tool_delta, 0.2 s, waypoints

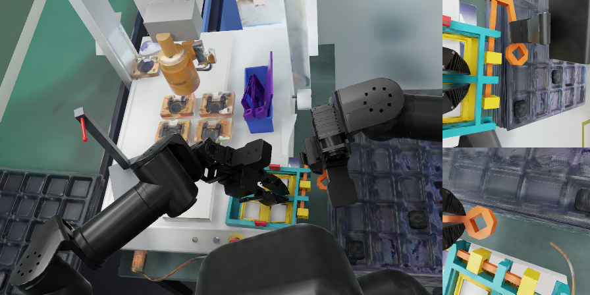R 72 926 440, 1 98 18, -99 4 -13, 8. L -29 930 378, 64 76 -10, -14 -1 -99, 11. Camera 967, -15 86 48, 98 18 0

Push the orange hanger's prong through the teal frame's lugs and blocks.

R523515499497503495492 L492487495504498500489
